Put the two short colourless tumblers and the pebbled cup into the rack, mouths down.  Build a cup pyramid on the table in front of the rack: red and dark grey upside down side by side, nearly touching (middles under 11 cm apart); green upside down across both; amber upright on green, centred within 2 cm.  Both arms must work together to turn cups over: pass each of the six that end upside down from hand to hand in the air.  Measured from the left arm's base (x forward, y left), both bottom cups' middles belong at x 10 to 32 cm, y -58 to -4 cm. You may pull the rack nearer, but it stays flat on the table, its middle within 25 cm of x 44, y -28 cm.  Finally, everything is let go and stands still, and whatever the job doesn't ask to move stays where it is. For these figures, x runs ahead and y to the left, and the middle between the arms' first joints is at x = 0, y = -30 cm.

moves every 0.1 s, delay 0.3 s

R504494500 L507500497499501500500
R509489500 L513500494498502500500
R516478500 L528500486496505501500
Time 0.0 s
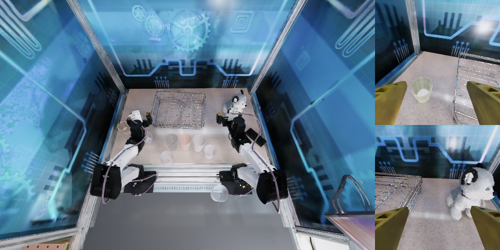C559 R565687382492525597600498509093 L423693382476522595596493526094

R520465500 L537496479495506501500
R519455500504498500500 L550494471493507501460
R515456498504496500500 L557495466491507502460
R508470498502495499500 L561494464489507502467
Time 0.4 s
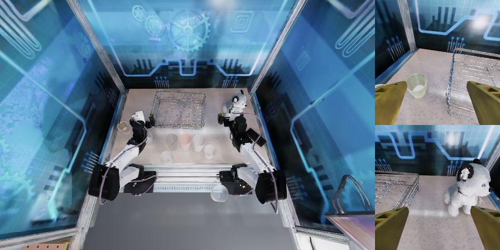C559 R571687382496528596600498505093 L433695379484526595598496517094

R501481497501495499500 L559493463489505503487
R496487497501495499500 L556494463488503503493
R496487498502496499500 L556498463487503505500
R498484499503498499500 L555500463487503505500
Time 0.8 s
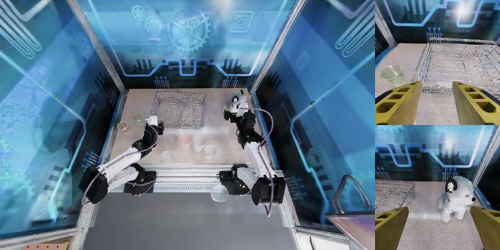C559 R576678382495526596600499505093 L458694367503536593600498498043

R499483499504498499500 L555499463488504505500
R499482499504498499500 L555498464489504505500
R499483499504499500500 L557498465489505505500
R499488500503499500500 L559497465490506505500
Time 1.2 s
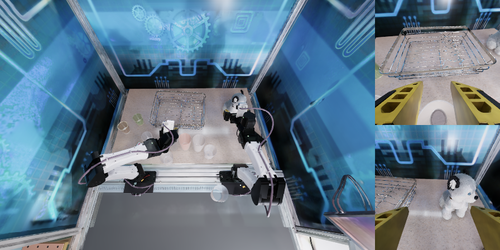C559 R575679382494528596600498507093 L483694354514550586599501483042

R500496500 L561497465489507505500
L563498463488509505500
R501502500 L564500462487510505500
L563503462487511506500
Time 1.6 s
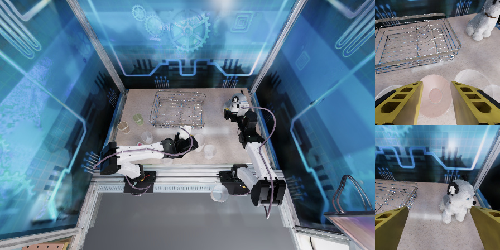C559 R575675382492524597600498508093 L507694343521560577596502472042

L563505461487512506500
L554516466489511507500
L545526469490510507500
R500502500 L529538478493507507500
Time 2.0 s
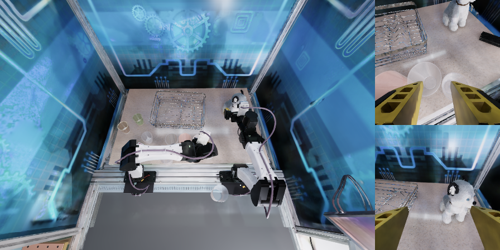C559 R575675382492524597600498509093 L532693331530569566591499459042

L521542484495505506500
L511537491497503503500
L508532495
L504523497
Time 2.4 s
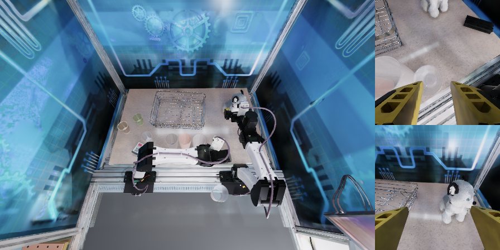C559 R575675382492524597600498509093 L544703323532576556587500451042

L505514498
L505507499
L504507499
L502508499
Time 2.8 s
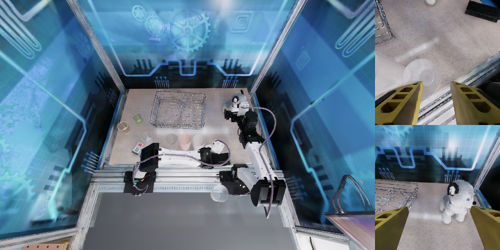C559 R575675382492524597600498509093 L545709322532578554587499450042

L501508499
L500507499
L499505499
L499502500
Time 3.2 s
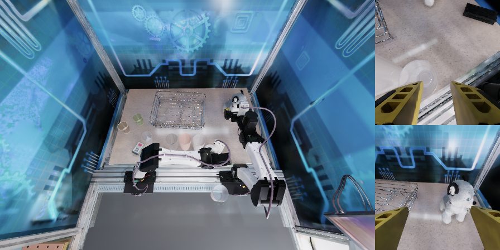C559 R575675382492524597600498509093 L546710322533577554587498450042

hold
L499499502
L499499502
L499500502
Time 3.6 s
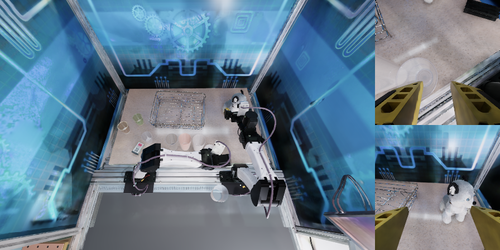C559 R575675382492524597600498509093 L546711321533577554586499450042

L499499502
L499499502
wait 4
L501504502
L502508504
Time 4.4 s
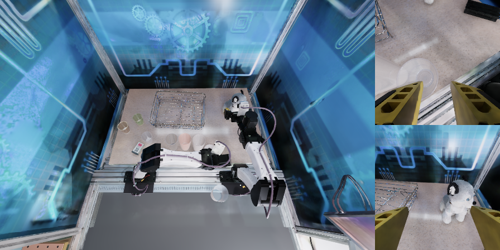C559 R575675382492525597600498509093 L546711322532577555587499450042

L504518509
L506526513
L508528514
L508525516
L509516513
L508509509
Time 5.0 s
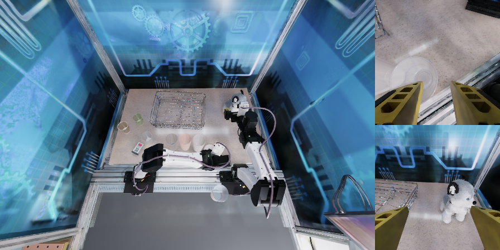C559 R575675382492525597600498509093 L547718323531577555587501450042

L506507505
L504506503
L502505503
L501505502
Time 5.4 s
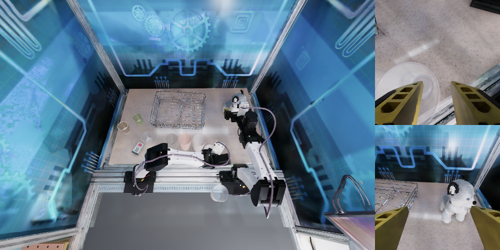C559 R575675382492525597600498509093 L548722326532576556587500451042

L500505502
L500505502
L500505501498501501460
L500504500498501501460
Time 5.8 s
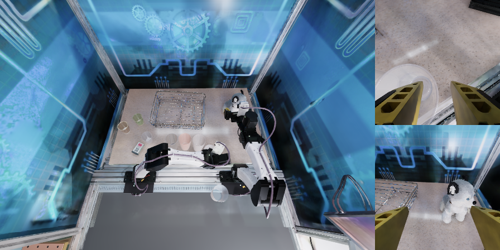C559 R575675382492525597600498509093 L549722326533576556587499450042

L500502498499501501480
L500503498498500500488
L500503498498500500488
L500504498498500500488
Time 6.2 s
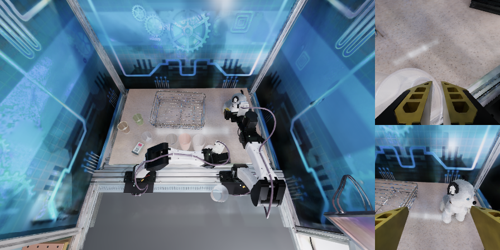C559 R575675382492525597600498509093 L549722327532576556586500450013

L500503498
L500503498
L500503498
L500504498
L500503498
L500503498
L500503498
L500503498
L500504498
L501500497
L502496497
R499500500500500503500 L504484495
R498500500500500506500 L505472494497499498490
R496500499500501514500 L507451493497498494490
R494500498500501520500 L506435493496497490490
R491499496500501529500 L503416495496495486490
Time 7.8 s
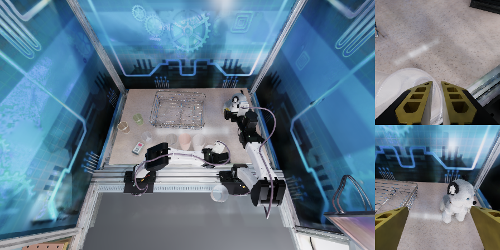C559 R575675382492525597600499508093 L549720327532577555586501449011

R488495496501500536500 L499401497495494482490
R486490495503501540500 L492393504495493476490
R485486495504501543500 L485389513494492471490
R484484494505501544500 L476398530494490467490
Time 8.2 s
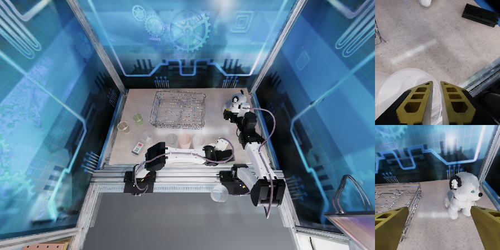C559 R574679381490528596598520505093 L553708326535577553587494451011

R485484495505501545500 L472408542493489463490
R484484495505501545500 L469425553493489459490
R483483495505500546500 L471435557493490456490
R480482493505500545500 L476440560494491452490
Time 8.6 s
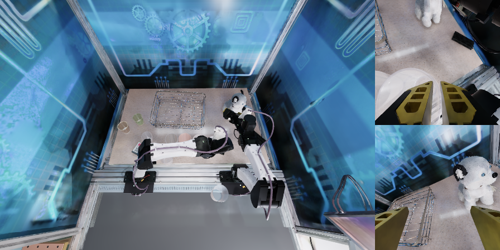C559 R571680379485523596582557500093 L547685334548570553587471460011

R478482492505499543500 L482438560495492448490
R468482492505499542500 L484440558496492446490
R463484493505500541500 L485440557497493445490
R459485495505502538500 L486442552497493445490
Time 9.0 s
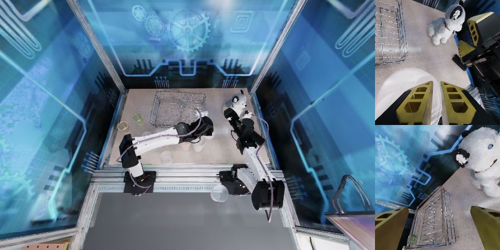C559 R565681377478516596552585498093 L533682357558560555580443478011

R463485498504505535500 L486442548498494444490
R474484502504507529500 L490441537500496447490
R484485505503509524500 L493443528501498452490
R498486505504509517500 L499446517503500460490
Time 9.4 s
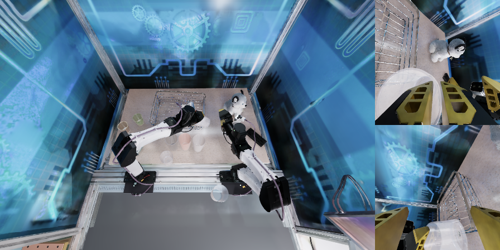C559 R549681374467508594520598499093 L523684379566543561555417498011

R505483504505508512500 L502452509503502467490
R507485503505506508500 L505457502505503475490
R505489501503504505500 L505459498506503481490
R503491501503503504500 L505461497506503485490
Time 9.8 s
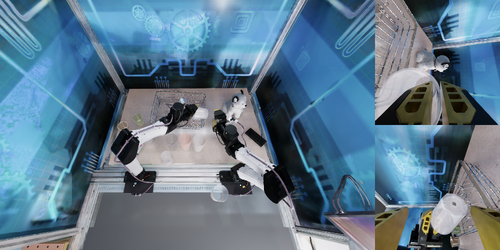C559 R543681375471504595504600497093 L519680388572524565526404506011

R502493501502502503500 L504463497506503488490
R501493500502501502500 L504466497506503489490
R500496500 L503467497506502490490
R500497500 L502469497506502491490
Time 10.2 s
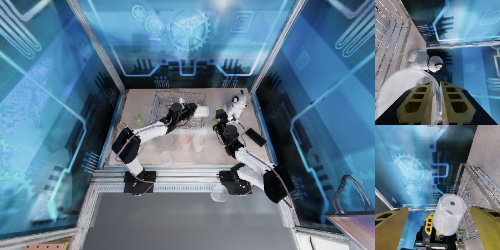C559 R544679375473501596501600499093 L519678388574518565519402506011

R499498500 L501473498505501493490
L500478498505501495490
L499482499504500497490
L499485499503500498490
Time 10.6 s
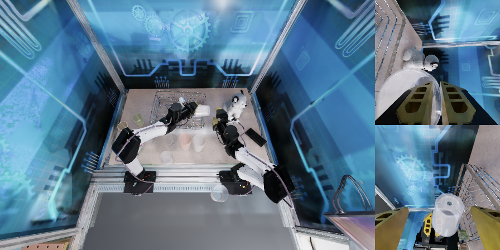C559 R544679375474500597500600500093 L520674388576513564513401504010

L499488499
L499488499
L499489499
L499492500
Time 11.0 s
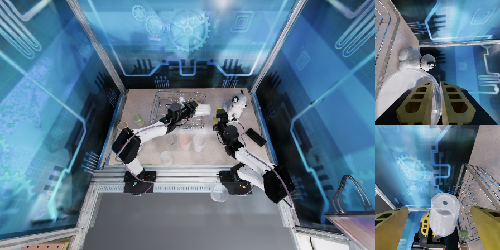C559 R544678375474500597500600500093 L520673388576510564511401502010

L500497500
hold
L500504501
L500504501
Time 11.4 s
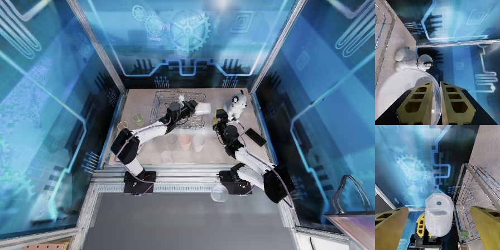C559 R544678375474500597500600500093 L520669387577507564509400500010

L500504500
L500504501
L500504501
L500504501
L500504500
L500504500
R497498503500499501500 L500503500
R493497507499498502500 L500503501
R485495514498497503500 L500503500
R478491519498496504500 L500502500
R474491521498496504500
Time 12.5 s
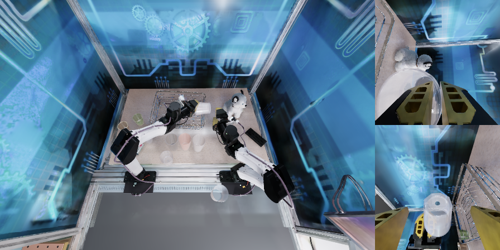C559 R544680376474501596500600499093 L520669387577508564510400501010

R473493521497497504500
R477495518497498504500
R481496515498499503500
R490498510
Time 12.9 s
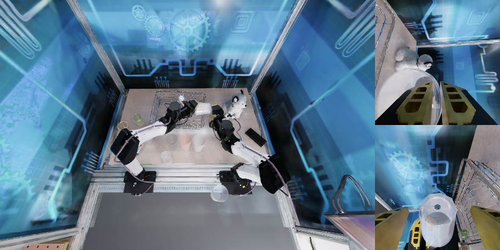C559 R536679383470505595499600495093 L520670387577508564510400501010

R496499506
R500498504
R501496503
R501496503
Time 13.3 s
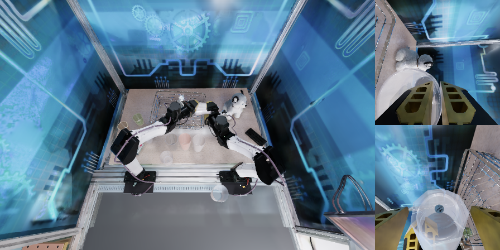C559 R531679386468507594498600493093 L520670387577508564510400501010

R501496502
R501496502
R501497502
R501499501
hold
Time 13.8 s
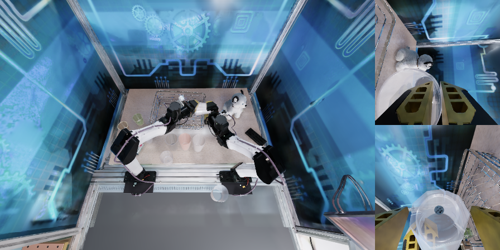C559 R531678386469506595498600493093 L520670387577508564510401501010

hold
hold
R500500500499500500460
R500500500499500500460
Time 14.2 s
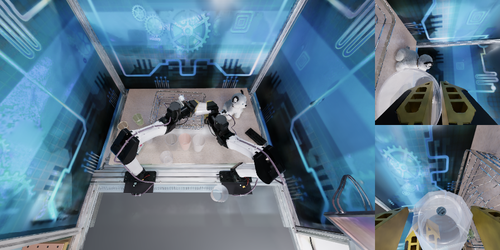C559 R531678387469506595497600493093 L520670387577508564510401501010

R500500500500500500460
R500498500500500500460 L500502500
R500498500500500500460 L500502500
R500498500500500500460 L500502500
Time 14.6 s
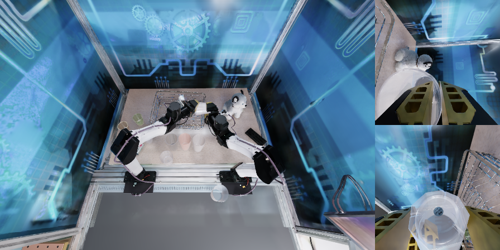C559 R531678387469507595497600492070 L520669387577508564510400500010

L500502500500500501532
L500502500500500501532
L500502500499500500524
L500502500
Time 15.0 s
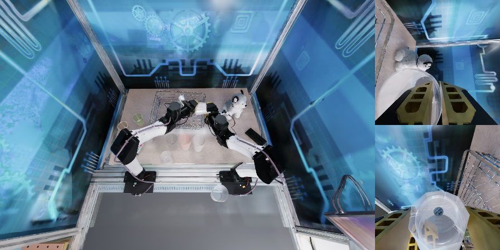C559 R531678387469507595497600492070 L520669387577508564510400500017

L500502500
L500502500
R501499499 L495502498
R503499500 L489502497
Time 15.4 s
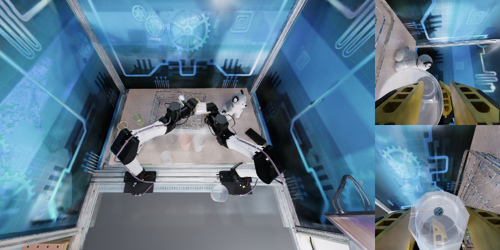C559 R531678387469507595497600492070 L520669387577508564510400500041

R503499501501500499490 L477503491499500502500
R502500503502499497490 L466504486499500504500
R493501507505496492490 L458509477499501511500
R484503513507494486490 L456514471498503517500
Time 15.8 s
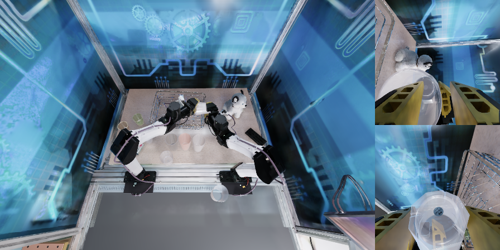C559 R531678387469507595497600492070 L518669387576508564510400500041

R469504521511491478490 L459526465496504526500
R456502525515488473490 L463538462494505533500
R446498527519485469490 L466550459492505540500
R440497527521483467490 L464559458490504545500
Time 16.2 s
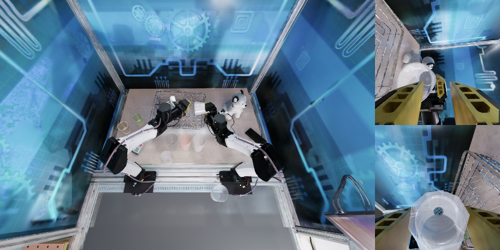C559 R528682390469510595508599493070 L504666381574513566519402498041

R438497526522482465490 L462559458490503547500
R439498526522482464490 L459553459492502547500
R439501525522482463490 L459545457494503547500
R439505525521482462490 L456541457495502547500
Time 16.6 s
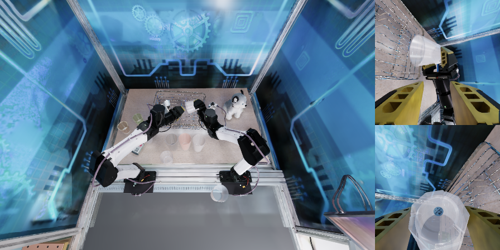C559 R512684401460509591538592508070 L493676370566542562552415501041

R438513525519482461490 L453540458495502547500
R438520524517483459490 L450539459495501547500
R439526523516483458490 L449536462495500546500
R439530523515483457490 L449532464496500544500
